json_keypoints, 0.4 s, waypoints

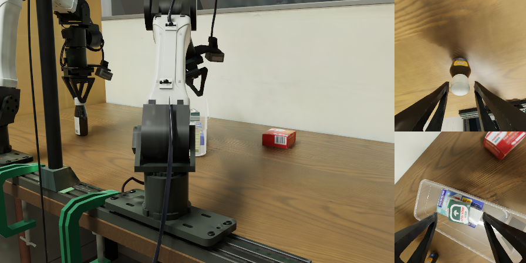R 451 48 153, 41 -1 -91, -54 -81 -24, 79. L 304 356 111, 1 0 -100, -31 -95 0, 41. Camera -391 -601 271, 78 59 -22, 60 -80 0
{"right": {"points": [401.8, 49.5, 261.8, 478.2, 88.0, 164.1, 424.7, 8.1, 140.9]}, "left": {"points": [303.1, 356.0, 231.1, 294.7, 326.7, 111.1, 313.4, 384.8, 111.1]}}

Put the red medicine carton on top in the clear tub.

{"right": {"points": [442.4, -85.0, 237.9, 501.6, -28.7, 134.1, 486.5, -137.8, 125.0]}, "left": {"points": [304.6, 355.7, 232.1, 296.0, 326.5, 111.9, 313.8, 386.1, 112.3]}}
